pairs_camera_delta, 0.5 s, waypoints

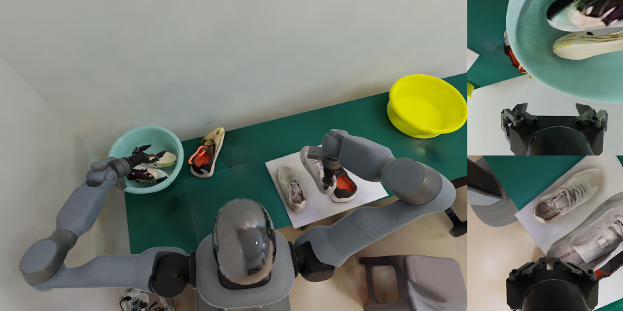R 394 138 1176, 14 61 78, 31 -77 55, 11. L -346 -33 1259, 51 -40 76, -86 -29 43, 93. Camera 1331, -2 -46 -89

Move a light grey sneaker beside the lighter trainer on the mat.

R: position x=+0 y=+32 z=+86 rotation rx=+0.2 ry=+0.3 rz=-0.3 grip=-11 | L: position x=+0 y=+0 z=+0 rotation rx=+0.0 ry=+0.0 rz=-0.1
